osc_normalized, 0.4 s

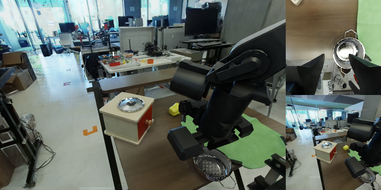R 373 241 84, 20 -1 -98, 0 -100 1, 53. Camera 192 457 372, 83 -30 -46, -35 -93 -3

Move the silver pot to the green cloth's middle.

[-0.002, -0.001, 0.005, -0.005, 0.014, -0.018, -0.30]
